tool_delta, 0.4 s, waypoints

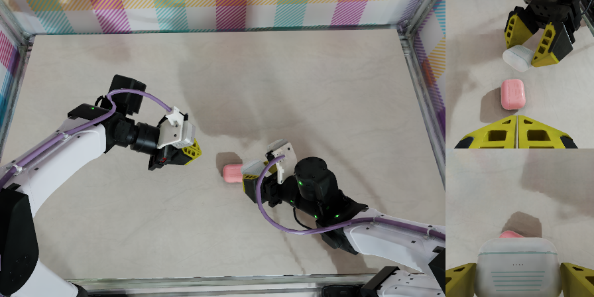R 74 738 285, -64 50 58, 76 28 59, 60. L -61 671 302, 86 51 -6, -5 -2 -100, 0. Camera 812, -1 91 42, 100 1 0

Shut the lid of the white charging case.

R495533493454498513459 L498499501500500500500
